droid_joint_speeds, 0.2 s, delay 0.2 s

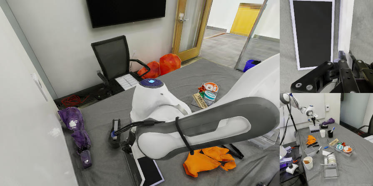R joints 53 46 -18 -89 30 140 31, 565 478 119, 4 20 -98, 22 95 21, 10. Camera 307 606 660, 66 -43 -61, -56 -82 -3

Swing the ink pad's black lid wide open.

[0.00, 0.00, 0.00, 0.00, 0.00, -0.01, 0.01, 0.43]
